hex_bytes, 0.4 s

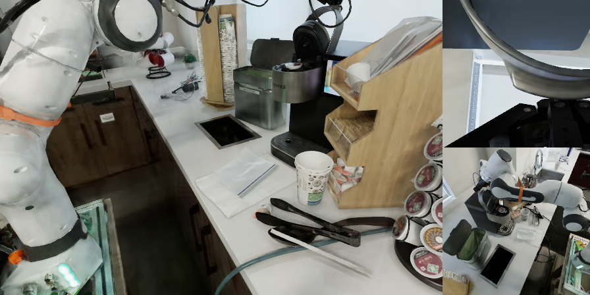R 349 49 876, 59 71 38, -53 0 85, 0. Camera 479, -4 49 87, 100 8 0

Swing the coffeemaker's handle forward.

85C8017817FC8857EAFEB
